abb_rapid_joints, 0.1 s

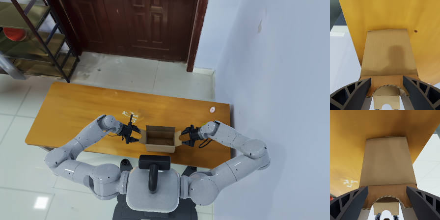R joints 27 -30 -65 -105 -122 8 -37, 347 -144 169, 0 69 -73, -100 0 0, 55. L joints 43 -19 -23 -106 145 -14 55, 341 138 165, -1 -69 -73, 100 1 -2, 56. Camera -118 -35 1406, 48 1 -88, 6 -100 2
T_ROB_R: MoveAbsJ [26.9,-30.4,-64.8,-104.6,-122.0,8.2,-37.3], vmax, fine, tool0;
T_ROB_R: g_MoveTo 54.9;
T_ROB_L: MoveAbsJ [43.1,-19.0,-22.9,-106.1,145.4,-14.0,55.4], vmax, fine, tool0;
T_ROB_L: g_MoveTo 55.7;

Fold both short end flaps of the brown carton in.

T_ROB_R: MoveAbsJ [30.6,-33.4,-63.5,-109.7,-120.0,0.1,-35.0], vmax, fine, tool0;
T_ROB_R: g_MoveTo 54.7;
T_ROB_L: MoveAbsJ [39.3,-21.5,-23.5,-110.6,147.6,-23.8,55.5], vmax, fine, tool0;
T_ROB_L: g_MoveTo 54.8;
